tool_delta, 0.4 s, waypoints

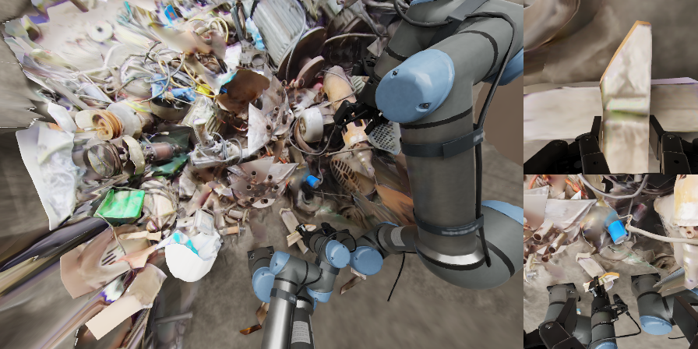R 312 476 166, 2 89 -46, 100 0 4, 88. L 265 855 -224, -10 99 -3, 48 3 -88, 44. Camera 913, 9 99 8, 100 -9 0

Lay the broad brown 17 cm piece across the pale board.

R500500500500500500500 L498487504500499495459
